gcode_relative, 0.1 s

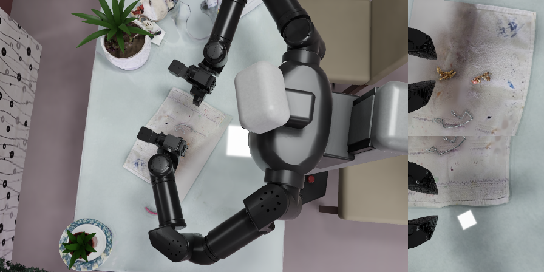R 278 -139 66, 1 1 -100, -35 -94 -1, 35. L 328 99 72, -2 0 -100, -23 -97 0, 34. Camera 201 245 1535, 3 -16 -99, -98 -17 0

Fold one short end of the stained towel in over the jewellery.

T1 G91 G1 X0.0 Y0.0 Z0.0 A0.0 B0.0 C0.0 S36.2
T2 G91 G1 X13.7 Y21.4 Z-1.8 A0.0 B0.0 C-0.8 S36.2
